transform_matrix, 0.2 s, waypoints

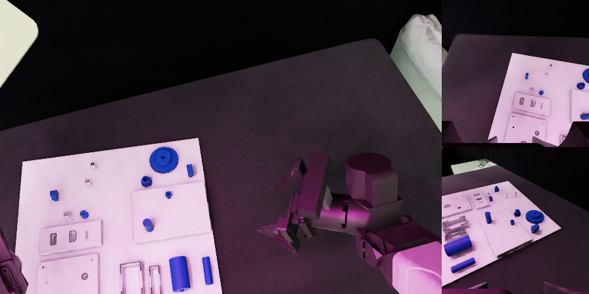R 335 -159 108, 56 72 -42, 79 -61 0, 73. L 343 252 214, 70 5 -71, 5 -100 -2, 46. Camera 158 -2 769, 44 -15 -89, -32 -95 1
right matrix: 0.251 0.792 0.557 0.335 0.331 -0.611 0.719 -0.159 0.910 0.004 -0.416 0.108; gripper: 0.073
left matrix: 0.710 0.055 0.702 0.343 0.028 -0.998 0.050 0.252 0.703 -0.016 -0.711 0.214; gripper: 0.046

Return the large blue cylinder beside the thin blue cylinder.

right matrix: 0.251 0.791 0.558 0.335 0.331 -0.612 0.718 -0.159 0.909 0.004 -0.416 0.108; gripper: 0.074
left matrix: 0.688 0.030 0.725 0.338 0.010 -0.999 0.032 0.258 0.726 -0.015 -0.688 0.221
